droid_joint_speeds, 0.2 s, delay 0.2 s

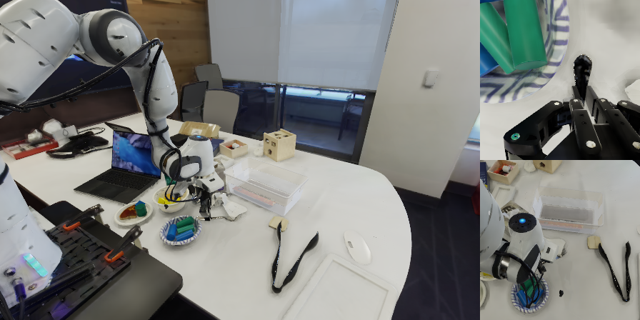R joints -9 52 -2 -121 8 173 43, 507 -106 13, 0 0 -100, 88 47 0, 14. Camera -49 -614 642, 76 47 -45, 52 -85 -2

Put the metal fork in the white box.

[0.18, -0.53, -0.04, -0.48, 0.04, -0.06, 0.09, 1.00]
